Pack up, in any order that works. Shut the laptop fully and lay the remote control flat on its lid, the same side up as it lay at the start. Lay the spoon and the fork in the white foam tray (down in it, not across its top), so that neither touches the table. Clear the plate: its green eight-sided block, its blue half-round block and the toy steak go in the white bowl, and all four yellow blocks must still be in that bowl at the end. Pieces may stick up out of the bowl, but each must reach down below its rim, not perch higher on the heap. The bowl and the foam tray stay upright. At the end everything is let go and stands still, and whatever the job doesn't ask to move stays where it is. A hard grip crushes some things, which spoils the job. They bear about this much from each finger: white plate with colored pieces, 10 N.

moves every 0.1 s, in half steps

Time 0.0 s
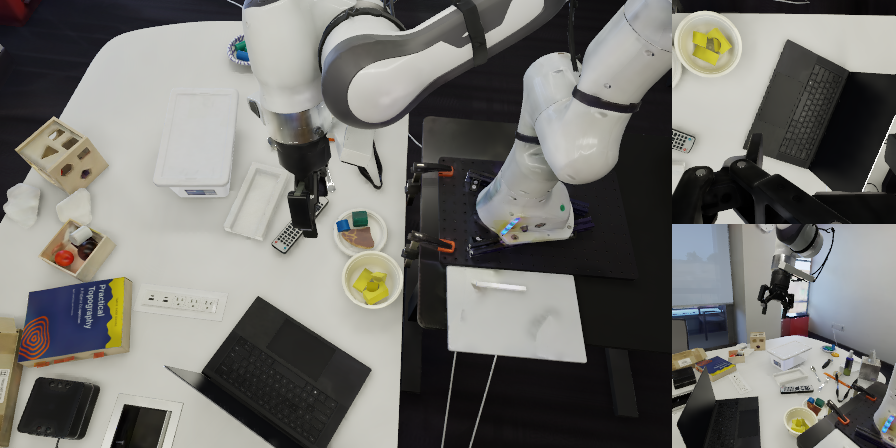C563 R496667334512595471484473405088e603580379

R487516480502498501460
R474530461504498502460
R452558425509496504460
R432580398513496506460
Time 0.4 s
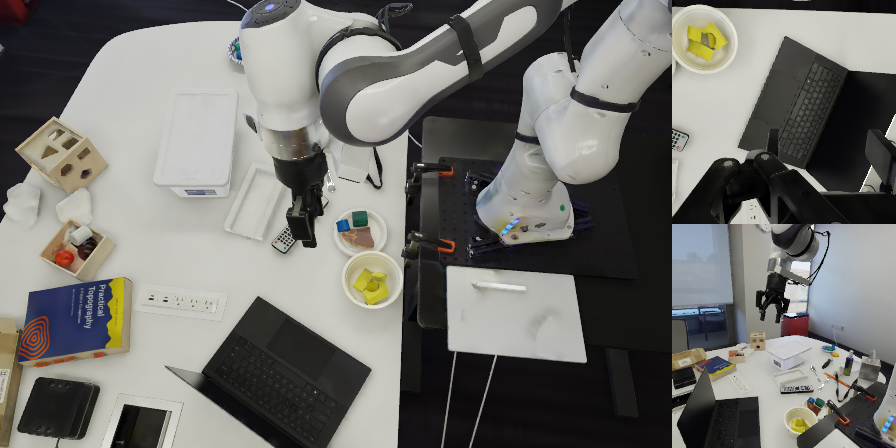C563 R493672329511596473486474404061e599581378

R415594377515496505460
R404600367515494505460
R396600365515494505460
R391600367514496507463
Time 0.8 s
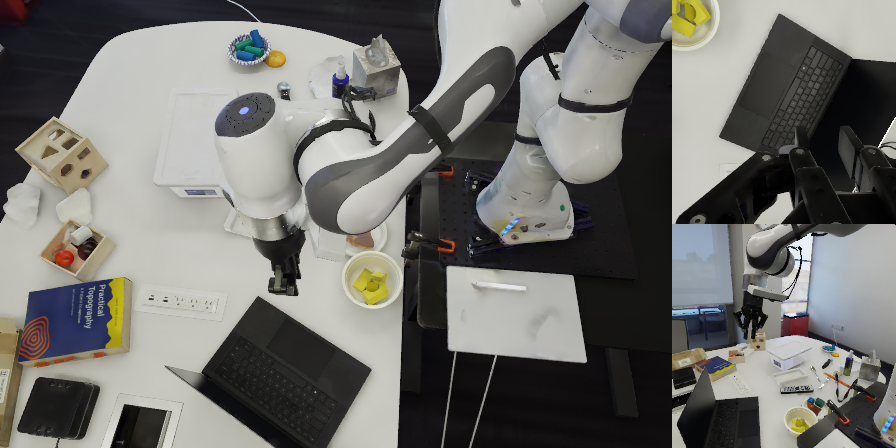C563 R484687311509598481491482402023e581585373

R389600366514496507473
R390598365514496507482
R389598362514498507492
R388598359514498509500
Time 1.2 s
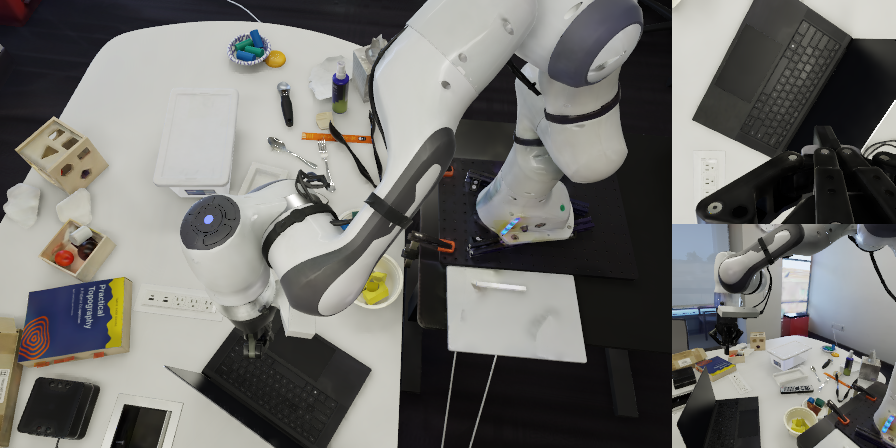C563 R474700295507599488495488401000e564593365

R387600361514498509500
R386602363514498509500
R387608370516498508500
R389612375519498507500
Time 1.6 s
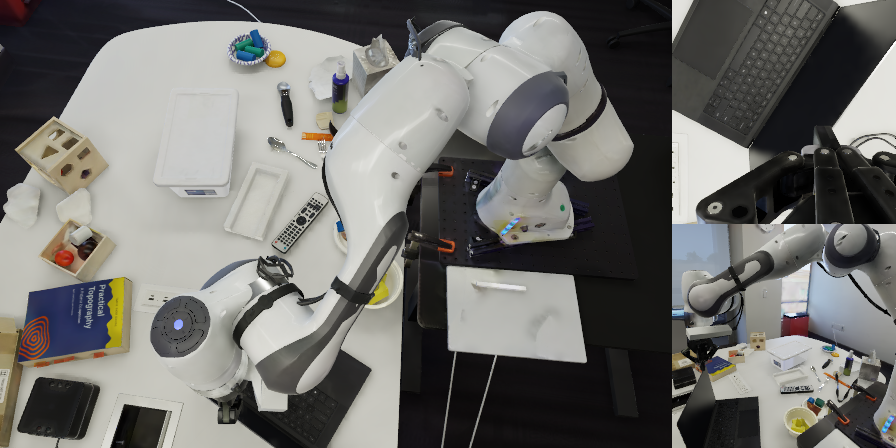C563 R461718273504600495500495400000e547615350

R405626398514498507500
R412636415509500509500
R422610445505504509500
R444592473505504507500
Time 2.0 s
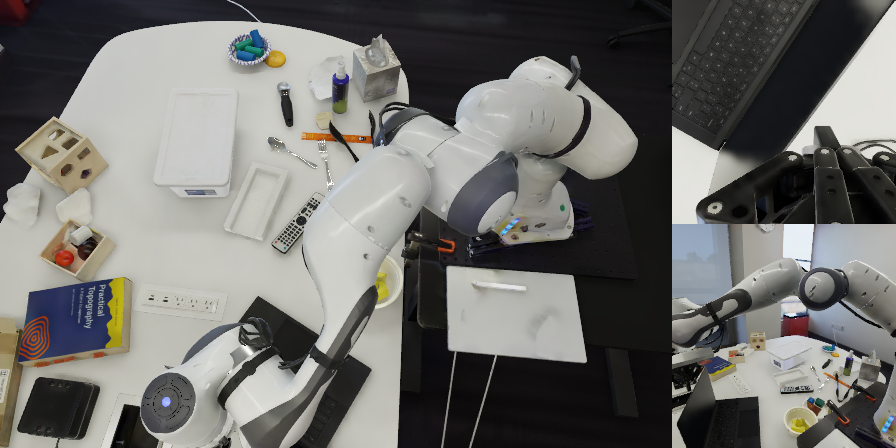C563 R453739261502600498502498400000e540639339

R461552490505504504500
R470516497505504504500
R479492498505502504500
R482482500505502504500
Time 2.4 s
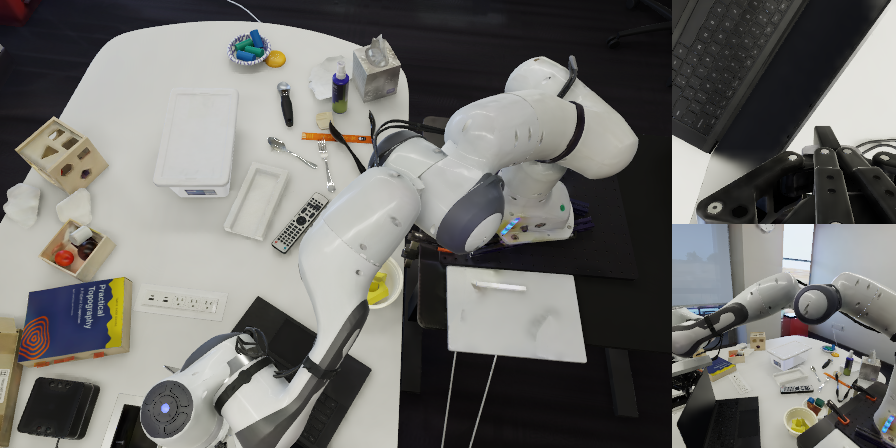C563 R450745260502600498501498400000e539648337

R488484501505502504500
R489488504507502503500
R492494503505502503500
R495498502
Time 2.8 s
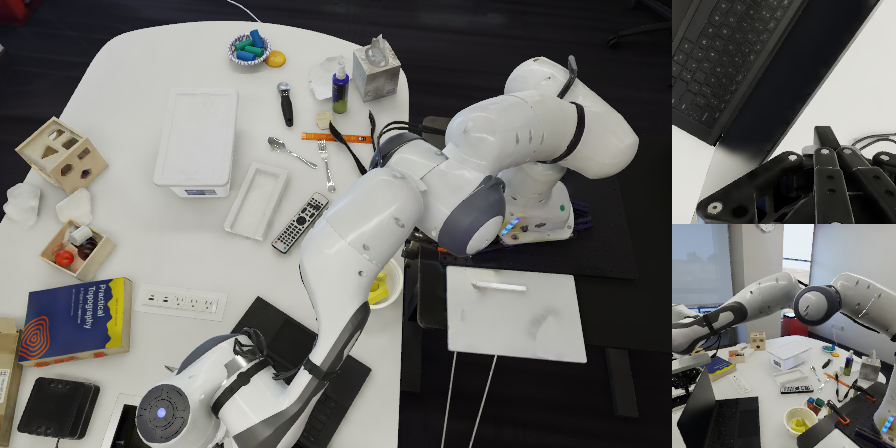C563 R449743260501600500501500400000e539648336

R496504500
R496504503
R499502502
hold
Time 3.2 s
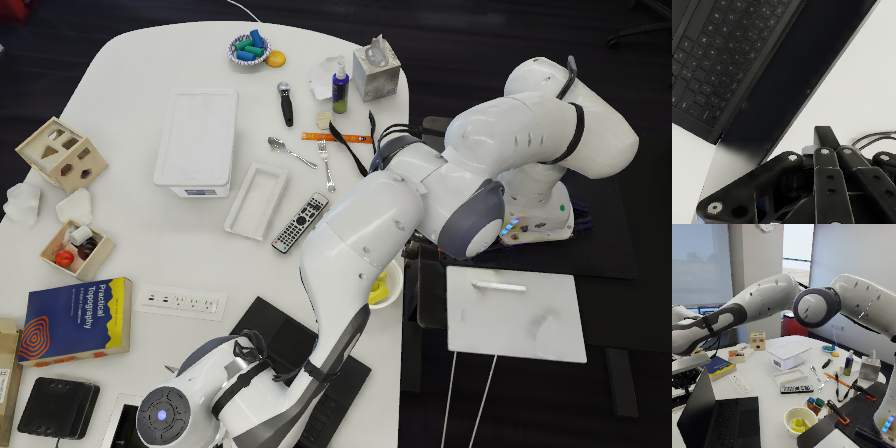C563 R449743260500600500500500400000e539649336

hold
hold
R517498524
R533498547
R554500582
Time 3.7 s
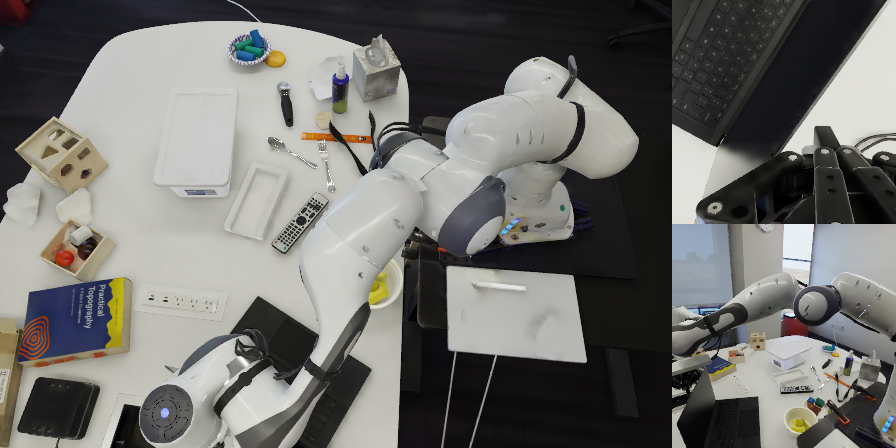C563 R450745262500600500500500400000e539646337

R573498611
R591500633
R612512654
R627538664505498494500
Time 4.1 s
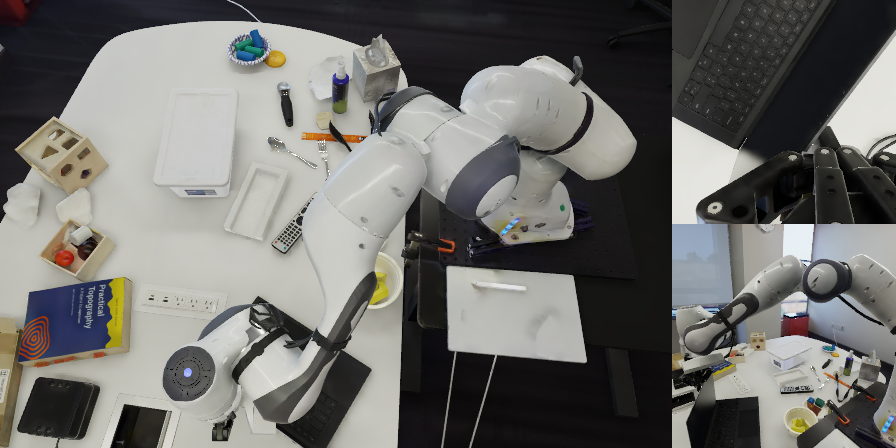C563 R454744273497600498499498400000e540631344

R635554667505498494500
R630574658505496494500
R624584647503496495500
R500500500500500500500
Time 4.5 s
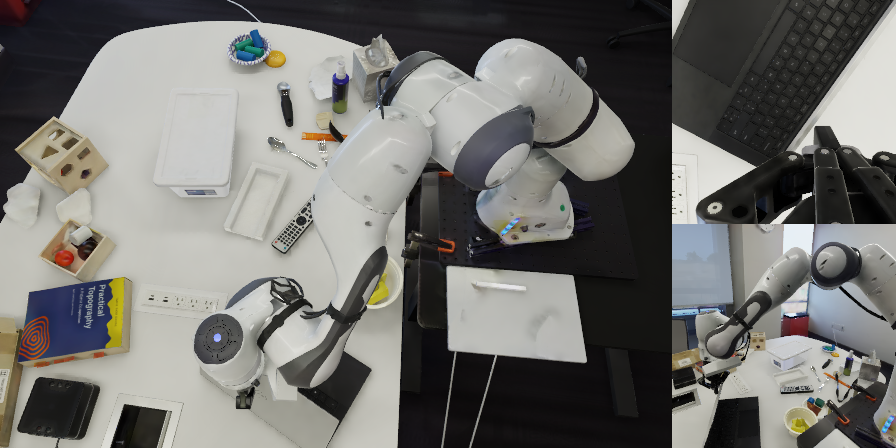C563 R461749285499600500498500400000e542622349

R500500500
R497498496
hold
R504504500
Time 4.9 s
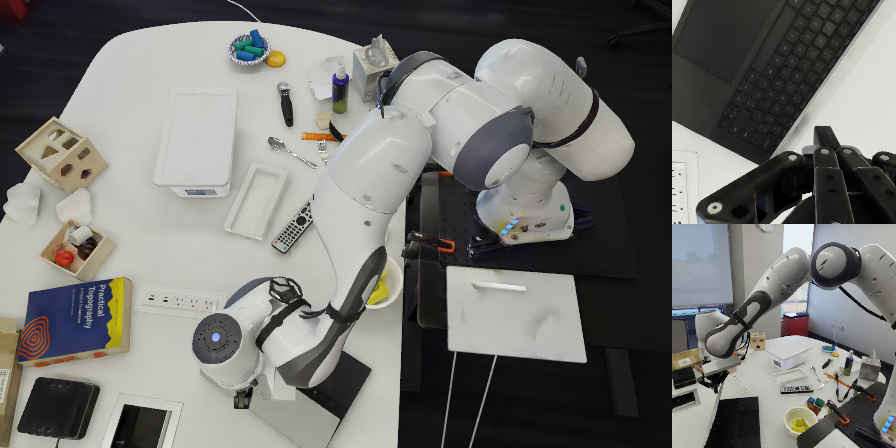C563 R460748284498600500498500400000e542622349

R506504501
R506504501
R506502501
R506500501
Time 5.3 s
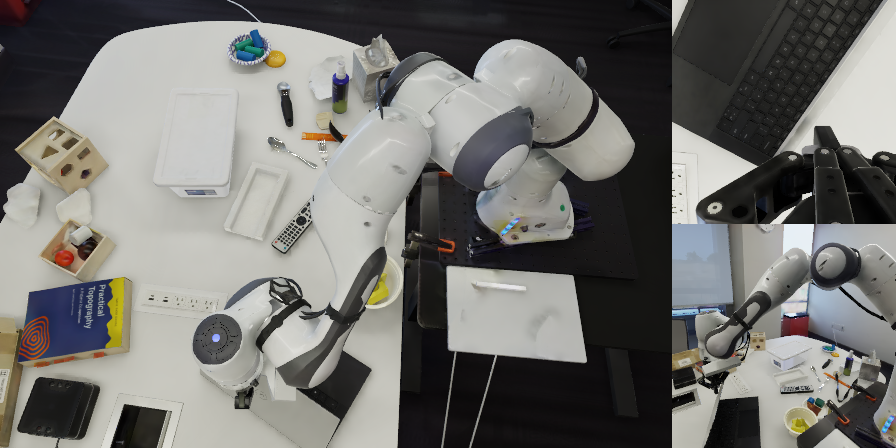C563 R460749284499600500498500400000e542622349

R504500500
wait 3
R521494512
R541488522
R558496541
R570504558
R577530579
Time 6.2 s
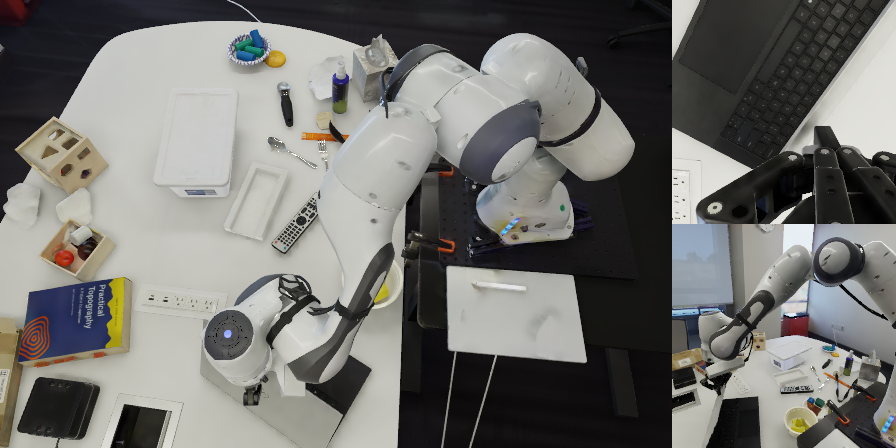C563 R465749287498600500499500400000e543619350

R580552596
R578574600
R575588598
R568600589
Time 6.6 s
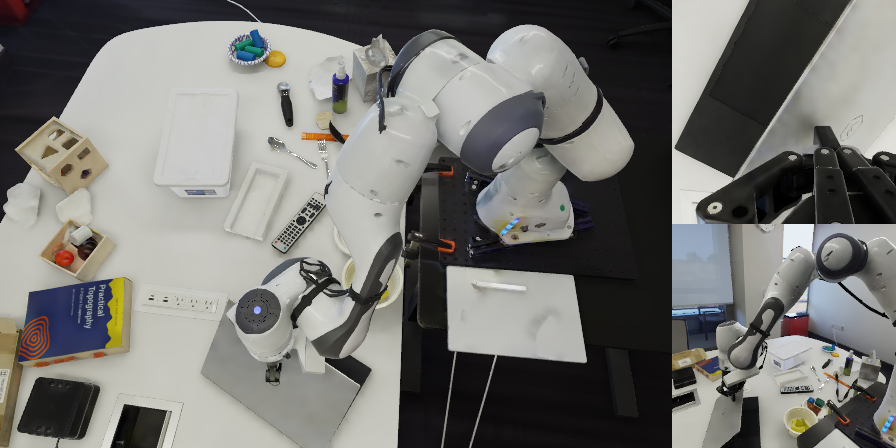C563 R472758298499600501497501400000e544617352

R561606576
R550614562
R541620549
R528606534
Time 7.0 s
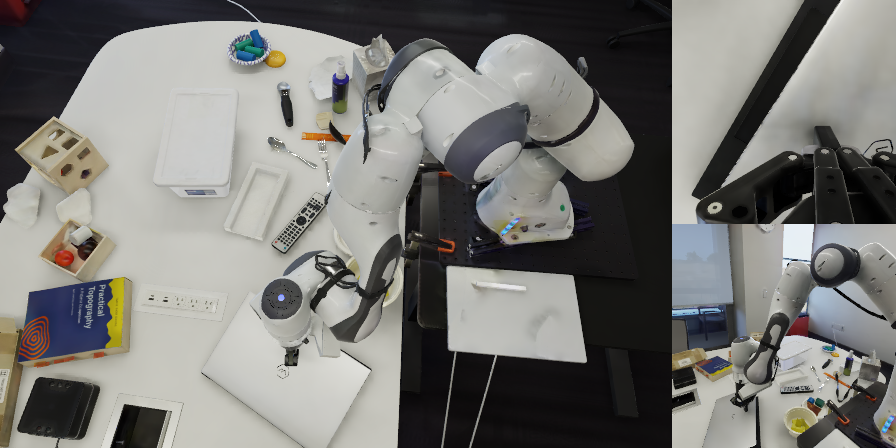C563 R480776309500600501497501400000e540622352

R519590520
R511572510
R504558502
R495542496496498505500
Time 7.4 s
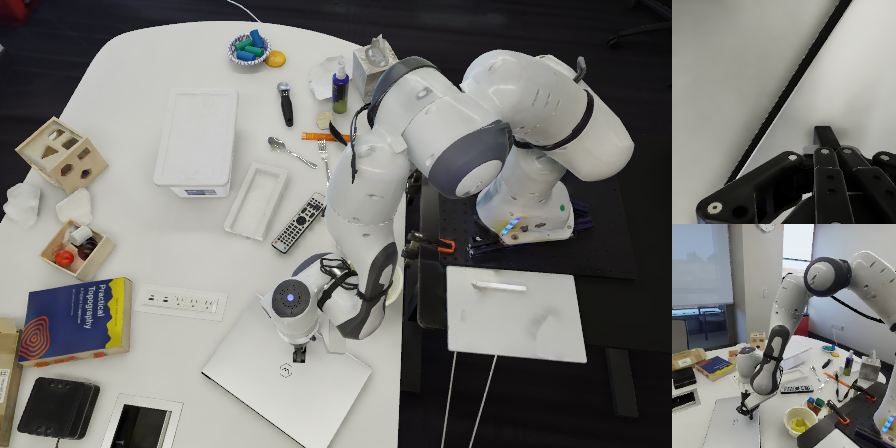C563 R483786312501600501497501400000e537629351

R493530492496498505500
R491522491497498505500
R492518489497496505500
R492518489497496505500
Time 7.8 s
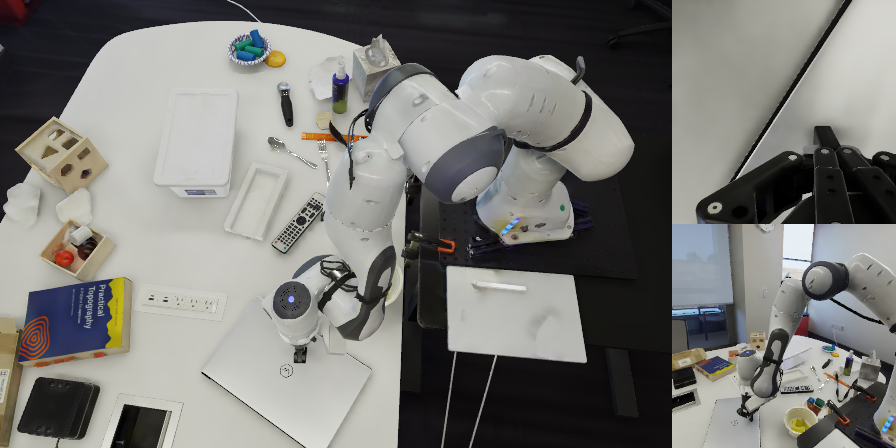C563 R483789312501600502497502400000e537631350

R492518489496498505500
R492516489496498505500
R492514489496498505500
R492514489496498505500
R492514489496498505500
R494514490496498505500
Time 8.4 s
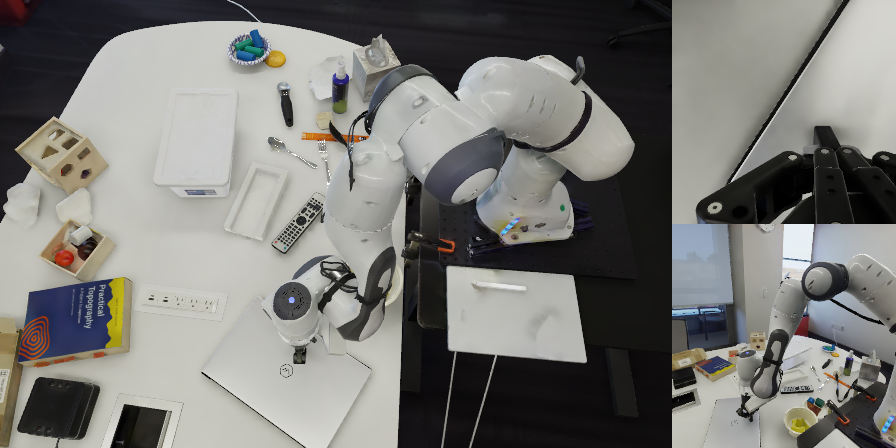C563 R483789312500600501498501400000e537631350

R495514493
R498514495
R499514497
R499514497
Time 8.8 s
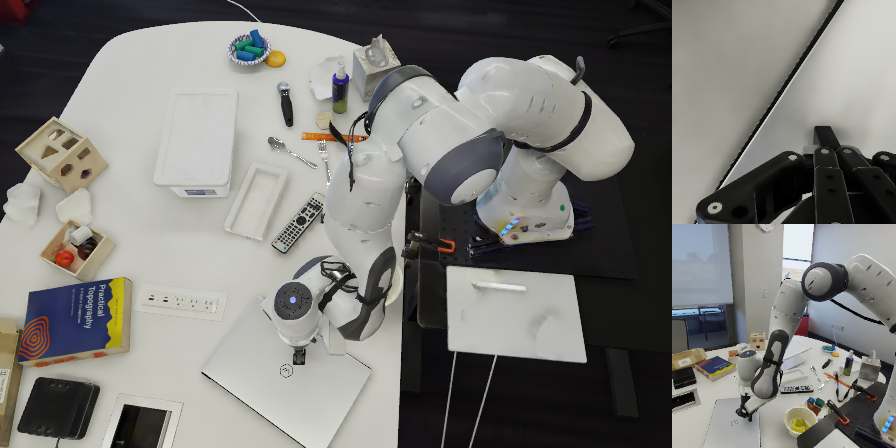C563 R482789311499600500499500400000e536631350

R499514497
R499514497
R499514497
R499514497
R499514497
R499514497
R499514497
R503502499
R504490500
R506460505
R506432510
R523406549499500497540
R542386587500498496540
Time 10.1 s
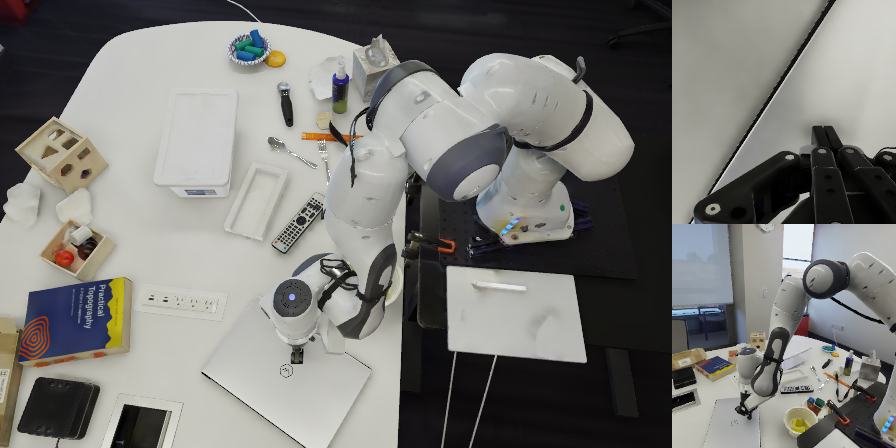C563 R481787311498600500498500400003e537630350

R569394633501496494540
R587408660500494491540
R600424670498492490537
R604438670497490492528
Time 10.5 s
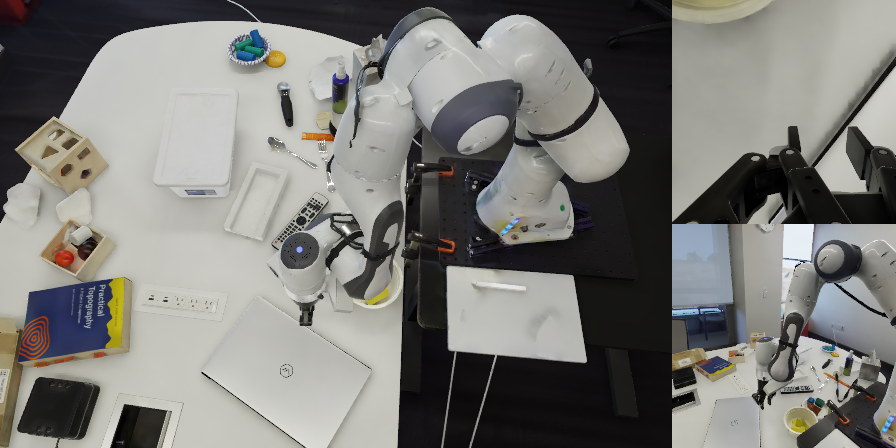C563 R488777335501600501499501400043e540617362

R604446666497490492519
R603450659496490494510
R600456657498490495500
R597460658498490495500
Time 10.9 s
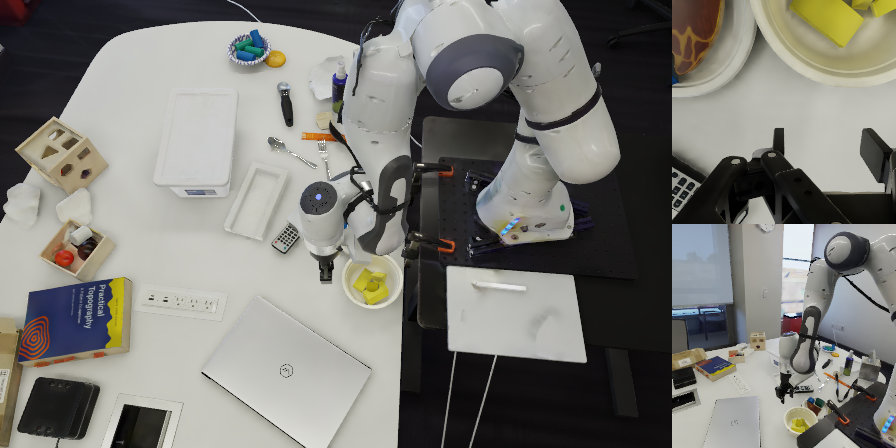C563 R498775356504600501501501400058e542610374

R594468659498490495500
R592472658498490495500
R591476653498492495500
R587480646497492496500
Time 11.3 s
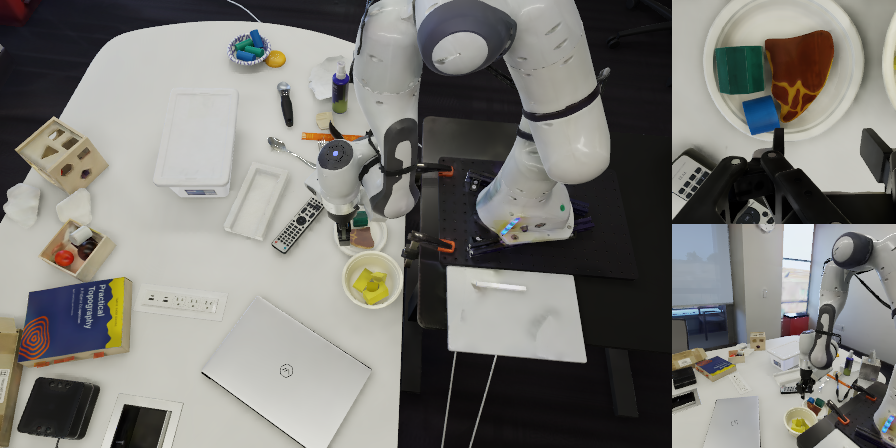C563 R511776384508600501504501400058e544608388

R572480617499492497500
R560478591498492499500
R542476547498494499500
R528474516497494501500
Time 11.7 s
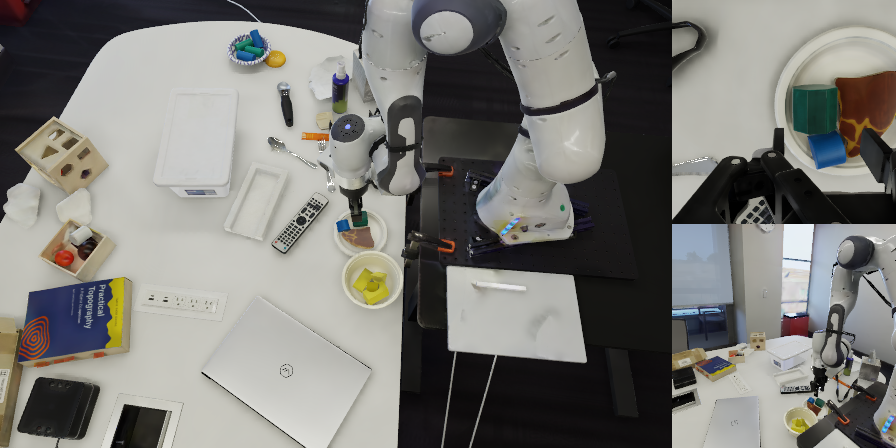C563 R517776398510600502506501400058e545608396

R518474500
R516472494
R515472496
R515472496
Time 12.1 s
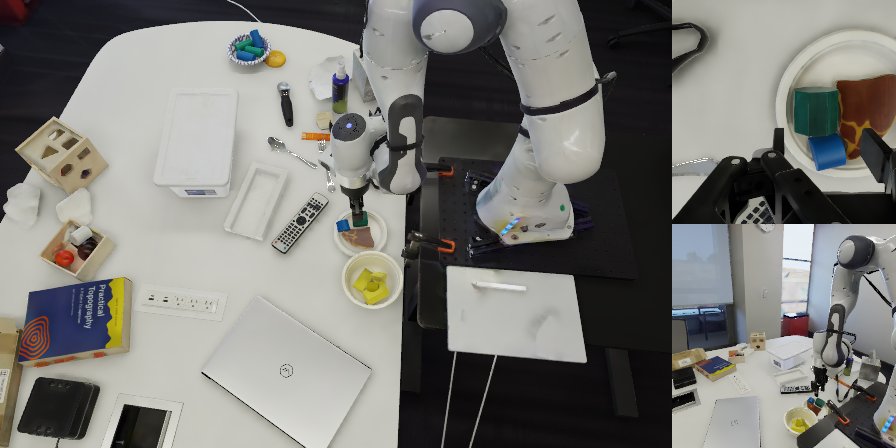C563 R518776399510600501507501400058e546607397

R515474496
R510480498
R505488498
R501496498
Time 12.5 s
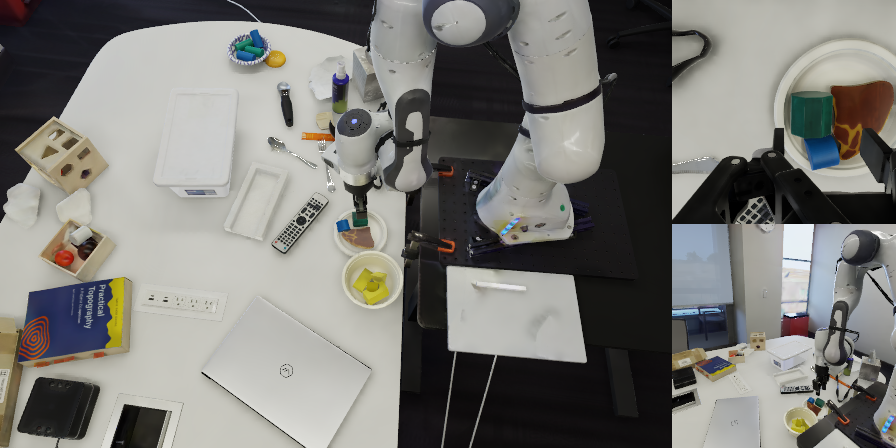C563 R520772398509600501508500400058e549604397

hold
R498506499
R497506501
R497506501
R497506501
R497506501
R497506501
R497506501
R497506501
R496530503
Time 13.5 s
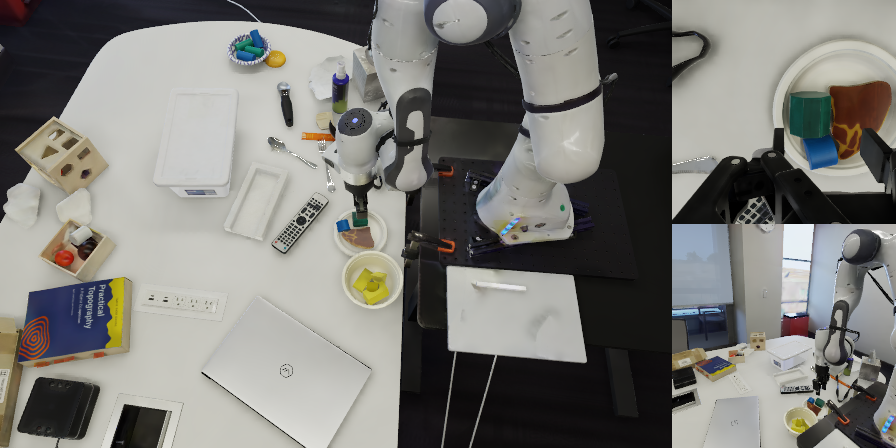C563 R520772398509600501508500400058e549604397

R496552503501498498500
R494574504
R493592505502496501500
R495584506
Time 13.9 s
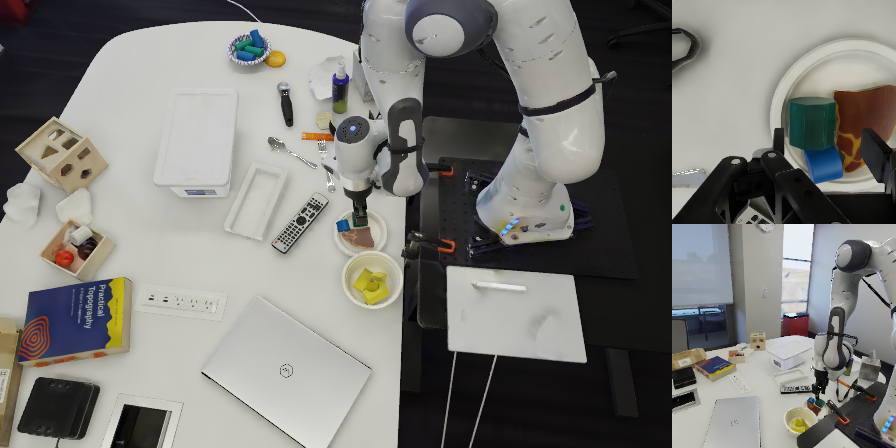C563 R520781398510600500509499400058e543611398

R495570506
R495552506
R494540508
R493524510
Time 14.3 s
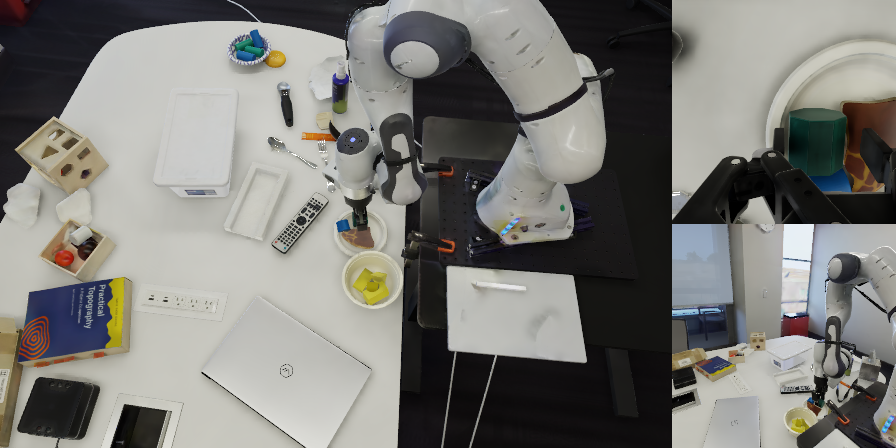C563 R520789397510599499510498401058e537619397

R493512510
R493504510
R493500510
R494500508504500502489
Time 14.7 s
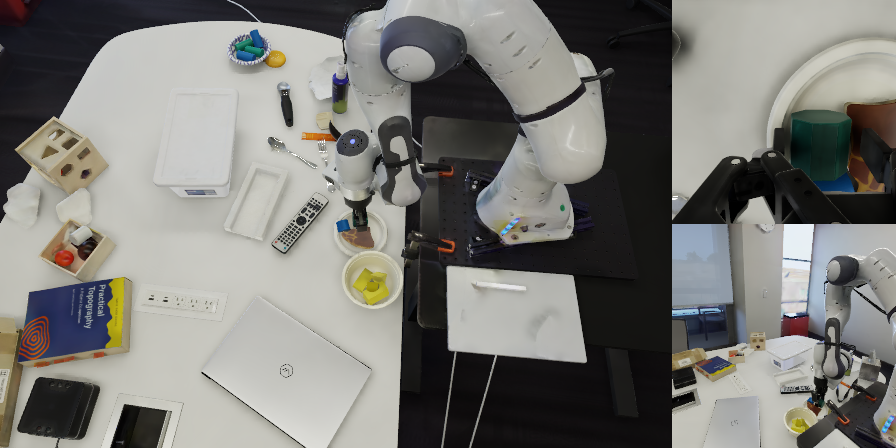C563 R520790398510599499510498401057e536621397

R494500508504500502489
R495500506504500502464
R496500503504500502472
R500500500502502501474
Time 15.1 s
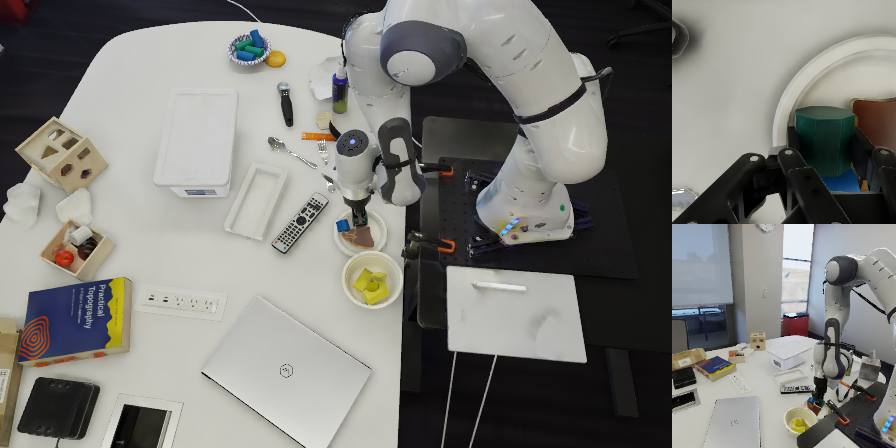C563 R519790399509600501511500401040e535621395

R501502498500502500479
R503502499500502500479
R503500499500502500479
hold
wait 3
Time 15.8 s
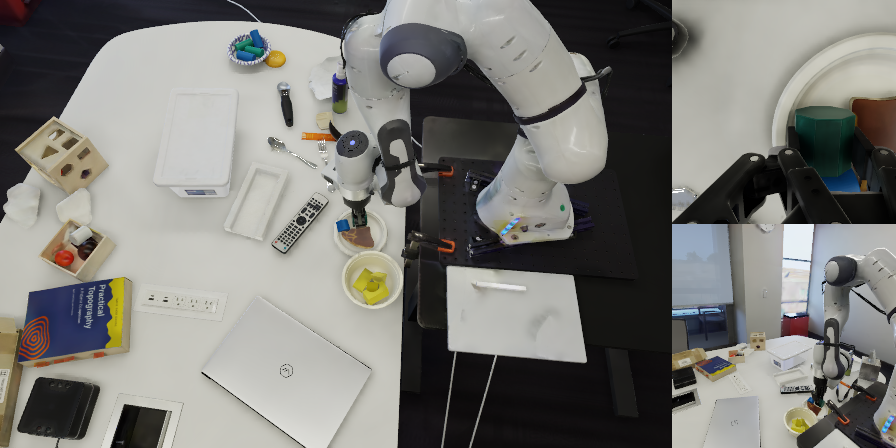C563 R519790398509600501511500401040e535621395

hold
hold
R505490498
R510478498
R508450497
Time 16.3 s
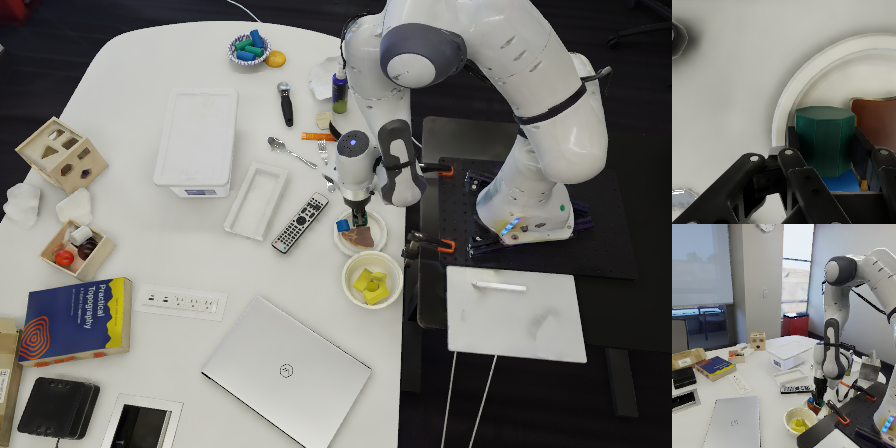C563 R520790398509600501510500401040e536620394

R507424495
R504388482
R505362467
R508364461
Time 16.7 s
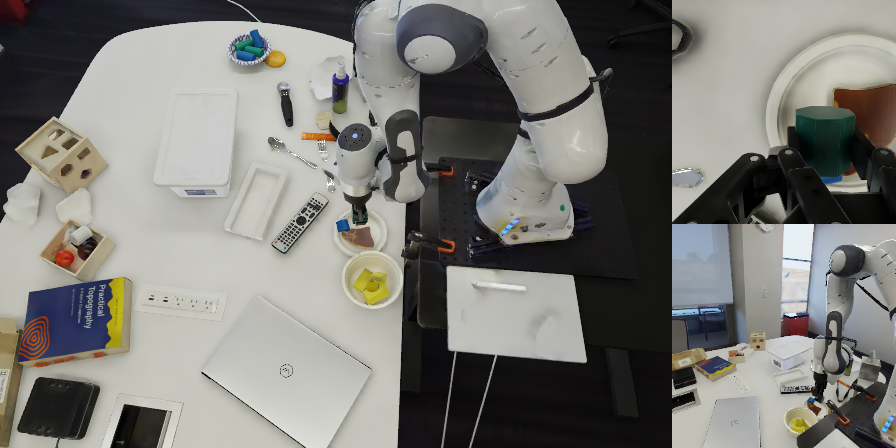C563 R519780396508600501510501401040e542612393

R511376463
R516410481
R518442495
R518466504
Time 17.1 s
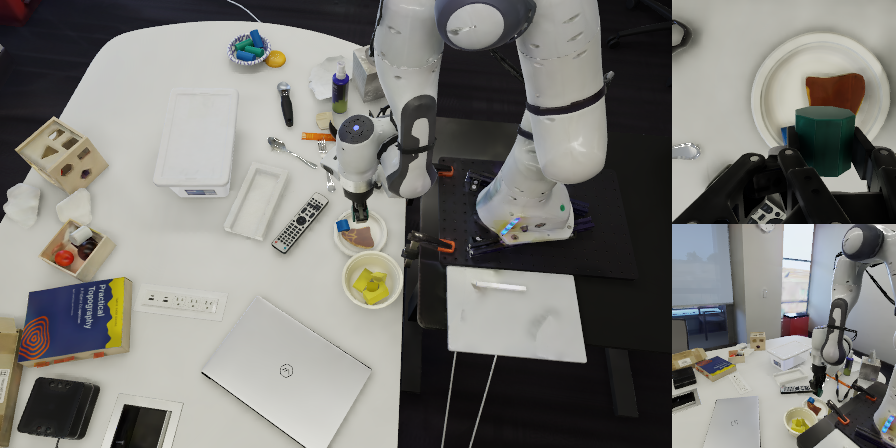C563 R519769392507600501510501401040e551601392

R515480505
R512484503
R508484502
R505482503
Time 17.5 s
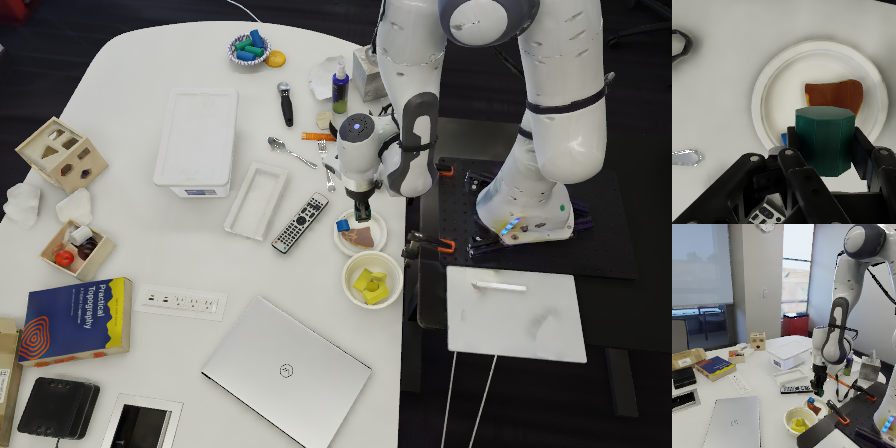C563 R520769392509600501509500400040e552600393

R503484504
R501488503
R502494501
hold
